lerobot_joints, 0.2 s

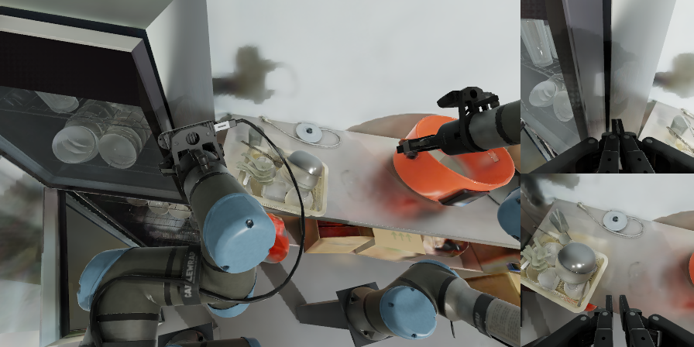R joints -73 -53 -110 -78 83 14, 369 -362 444, 50 1 -87, 1 -100 -1, 12. L joints -98 -57 -127 -25 113 -12, 416 212 475, 87 26 -43, 29 -96 0, 0. Camera 88 148 838, 53 -20 -82, -20 -97 10
{"right_j1.pos": -73.0, "right_j2.pos": -53.2, "right_j3.pos": -110.4, "right_j4.pos": -78.4, "right_j5.pos": 83.3, "right_j6.pos": 14.3, "right_grip.pos": 14, "left_j1.pos": -98.3, "left_j2.pos": -57.3, "left_j3.pos": -127.4, "left_j4.pos": -24.6, "left_j5.pos": 113.1, "left_j6.pos": -12.2, "left_grip.pos": 0}

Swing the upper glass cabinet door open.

{"right_j1.pos": -73.0, "right_j2.pos": -53.2, "right_j3.pos": -110.4, "right_j4.pos": -78.4, "right_j5.pos": 83.3, "right_j6.pos": 14.3, "right_grip.pos": 14, "left_j1.pos": -96.9, "left_j2.pos": -57.9, "left_j3.pos": -127.1, "left_j4.pos": -23.8, "left_j5.pos": 111.8, "left_j6.pos": -11.5, "left_grip.pos": 0}
